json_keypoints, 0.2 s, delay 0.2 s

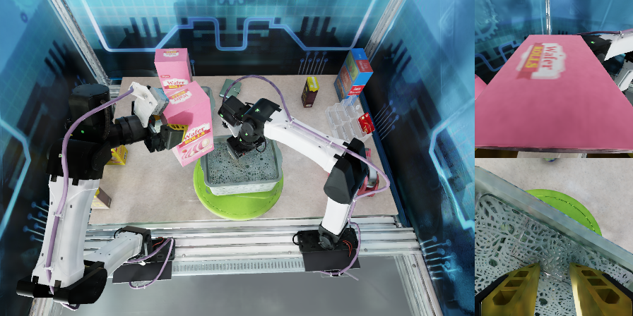R 273 -29 174, 20 12 -97, 52 -85 1, 36. L 219 136 421, 48 -81 -34, -86 -51 0, 61. Camera -173 33 931, 48 -5 -87, -7 -100 2
{"right": {"points": [248.8, -42.8, 290.9, 258.2, -5.0, 174.0, 287.4, -52.5, 174.3]}, "left": {"points": [161.4, 232.7, 462.3, 184.5, 115.3, 421.1, 253.9, 156.8, 420.9]}}

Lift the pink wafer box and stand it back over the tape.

{"right": {"points": [247.9, -45.7, 294.1, 257.3, -5.7, 177.7, 287.3, -54.4, 177.5]}, "left": {"points": [161.3, 232.7, 462.3, 188.9, 117.9, 421.2, 249.0, 153.8, 421.0]}}
